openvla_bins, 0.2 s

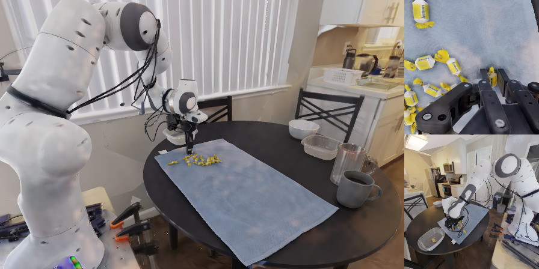R -63 81 1079, 0 92 40, -20 -39 90, 18. Camera 528, 0 -91 -40

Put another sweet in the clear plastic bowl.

128 128 127 128 128 128 1
